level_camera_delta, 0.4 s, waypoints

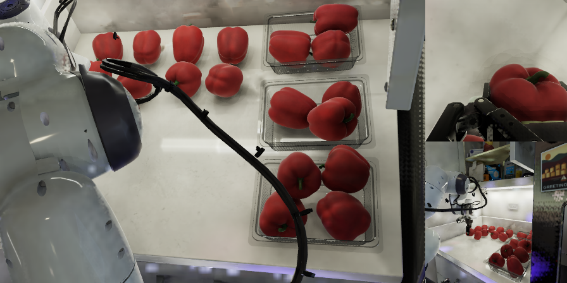R -497 807 690, -11 99 6, -45 -11 88, 73. Camera 848, -17 80 57, 98 21 0

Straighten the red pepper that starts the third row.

R504513491504493498459
